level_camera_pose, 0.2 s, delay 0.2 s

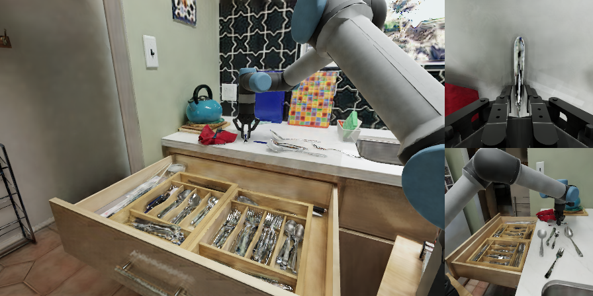R 111 281 1001, 0 100 0, 100 0 -6, 17. Camera 301, 0 33 94, 100 1 0
R528570500500600500600500494017

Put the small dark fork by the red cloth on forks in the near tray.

R528570500500600500600500494000
